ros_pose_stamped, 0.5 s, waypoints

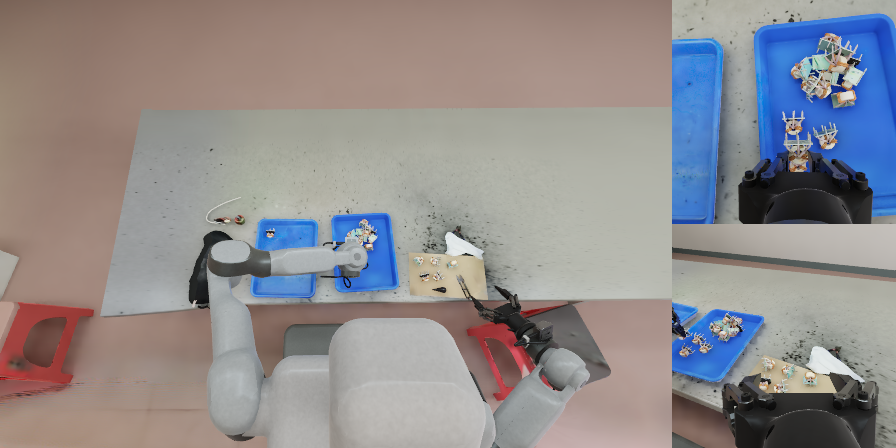R 294 -455 236, 76 30 -57, 36 -93 -1, 89. L 440 -29 79, 26 -1 -96, -4 -100 0, 26. Camera 58 30 1336, 40 -1 -92, -1 -100 0
right_pose: {position: {x: 0.2937, y: -0.4551, z: 0.2359}, orientation: {x: -0.872, y: -0.161, z: -0.453, w: 0.091}}
right_gripper: {position: 0.0894}
left_pose: {position: {x: 0.4402, y: -0.0291, z: 0.0789}, orientation: {x: 0.991, y: -0.019, z: 0.132, w: 0.003}}
left_gripper: {position: 0.0264}

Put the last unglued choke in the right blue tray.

left_pose: {position: {x: 0.3952, y: -0.0829, z: 0.0390}, orientation: {x: 0.991, y: -0.025, z: 0.133, w: 0.002}}
left_gripper: {position: 0.0000}
